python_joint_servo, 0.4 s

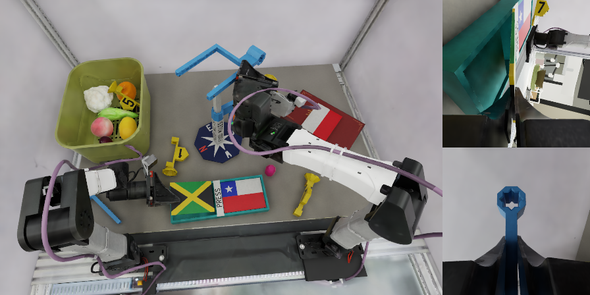R joints 48 93 77 11 67 98, 420 -64 368, 94 -33 -6, -3 7 -100, 14. L joints 8 95 31 -35 73 13, 169 170 72, 9 -95 -29, -1 -30 95, 4. Camera -33 32 816, 45 -3 -89, -7 -100 -1
right.servo_j([0.832, 1.621, 1.342, 0.190, 1.167, 1.706])
right.gripper.move(0.014)
left.servo_j([0.148, 1.659, 0.536, -0.617, 1.268, 0.233])
left.gripper.move(0.004)

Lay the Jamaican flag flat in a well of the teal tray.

right.gripper.move(0.000)
left.servo_j([0.123, 1.708, 0.490, -0.486, 1.277, 0.164])
left.gripper.move(0.000)
